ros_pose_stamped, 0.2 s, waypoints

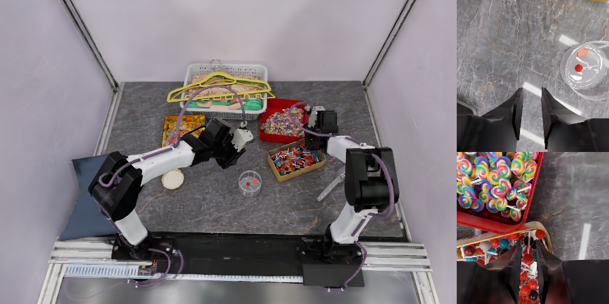R 402 -277 43, 63 10 -77, 16 -99 0, 15. L 301 11 99, 34 -55 -76, -88 -48 -4, 21. Camera -182 -24 989, 50 5 -87, 3 -100 -4
right_pose: {position: {x: 0.4025, y: -0.2768, z: 0.0430}, orientation: {x: -0.938, y: -0.076, z: -0.338, w: 0.026}}
right_gripper: {position: 0.0151}
left_pose: {position: {x: 0.3008, y: 0.0110, z: 0.0994}, orientation: {x: 0.805, y: -0.484, z: 0.306, w: 0.158}}
left_gripper: {position: 0.0209}

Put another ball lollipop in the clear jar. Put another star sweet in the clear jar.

right_pose: {position: {x: 0.4030, y: -0.2758, z: 0.0417}, orientation: {x: -0.937, y: -0.076, z: -0.339, w: 0.027}}
right_gripper: {position: 0.0150}
left_pose: {position: {x: 0.3156, y: 0.0398, z: 0.1101}, orientation: {x: 0.754, y: -0.552, z: 0.307, w: 0.180}}
left_gripper: {position: 0.0205}
